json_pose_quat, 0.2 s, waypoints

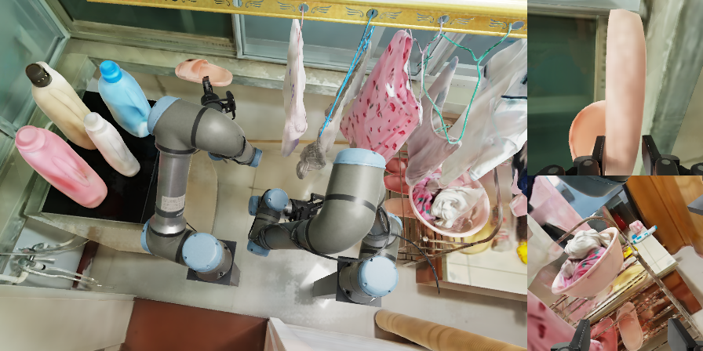R 231 -152 883, 9 -96 -28, -80 10 -60, 67. L 693 410 995, 91 33 -26, -23 -12 -97, 33. Camera -128 62 2103, 37 5 -93, 14 -99 0
{"right": {"position": [0.231, -0.152, 0.883], "rotation": [0.235, 0.381, -0.704, 0.552], "gripper": 0.067}, "left": {"position": [0.693, 0.410, 0.995], "rotation": [0.493, -0.656, 0.446, -0.356], "gripper": 0.033}}

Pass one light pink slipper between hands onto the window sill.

{"right": {"position": [0.271, -0.199, 0.755], "rotation": [0.187, 0.303, -0.639, 0.682]}, "left": {"position": [0.785, 0.448, 0.948], "rotation": [0.588, -0.623, 0.374, -0.355], "gripper": 0.000}}
